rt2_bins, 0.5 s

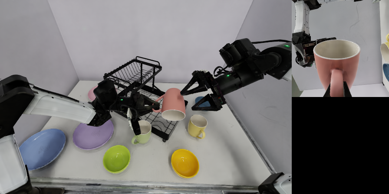R 224 -144 307, -1 79 -61, -10 61 79, 95. L 242 -33 258, -14 -99 8, 23 -11 -97, 13. Camera -90 4 591, 76 0 -66, 2 -100 1

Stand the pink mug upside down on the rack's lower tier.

0 128 130 126 128 127 132 0 129 127 128 129 129 128 255
